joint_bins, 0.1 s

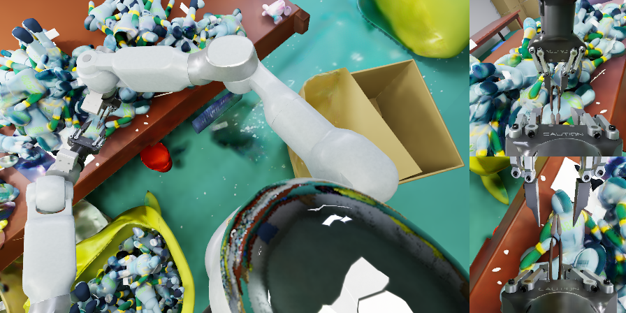R joints 27 83 -65 46 2 -11 -57, 724 38 424, 37 20 -91, 80 43 42, 20. L joints 5 -44 34 -80 -30 10 26, 679 96 451, 60 -64 -48, -80 -42 -43, 45. Camera 99 20 1233, 20 -21 -96, -71 -70 0

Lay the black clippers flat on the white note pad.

128 128 128 128 128 128 128 16 128 127 128 129 128 128 128 113
